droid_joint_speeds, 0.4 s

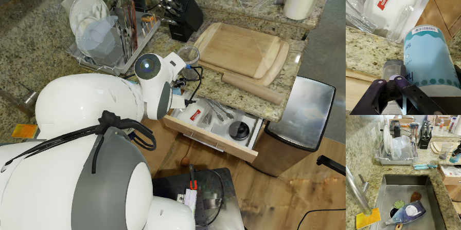R joints -17 -12 6 -158 9 175 -8, 490 -106 299, 46 -9 -88, 21 98 1, 65. Camera -30 -154 983, 49 7 -87, -12 -98 -15

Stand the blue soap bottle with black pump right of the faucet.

[0.33, 0.12, 0.17, 0.19, 0.06, -0.03, -0.04, 0.71]
